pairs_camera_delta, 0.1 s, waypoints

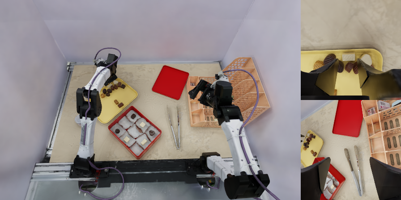R 243 -25 865, -15 -42 89, 89 35 31, 87. L -282 -120 1137, -43 8 90, 70 -60 39, 43. Camera 979, 2 -51 -86

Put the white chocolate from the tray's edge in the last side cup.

R: position x=+0 y=+0 z=+0 rotation rx=+0.4 ry=-0.1 rz=-0.2 | L: position x=+0 y=+6 z=+14 rotation rx=+0.4 ry=+0.5 rz=+0.0 grip=+1
